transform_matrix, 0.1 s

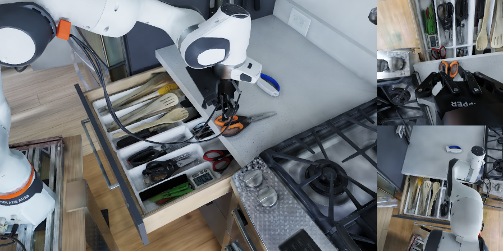R 621 78 85, -1 0 -100, -15 99 0, 44. Camera 376 -559 798, 14 64 -75, 98 -21 0
matrix: -0.988 -0.154 -0.009 0.621 -0.154 0.988 -0.003 0.078 0.009 -0.002 -1.000 0.085; gripper: 0.044

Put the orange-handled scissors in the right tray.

matrix: -0.993 -0.121 -0.009 0.641 -0.121 0.993 -0.003 0.085 0.009 -0.002 -1.000 0.075
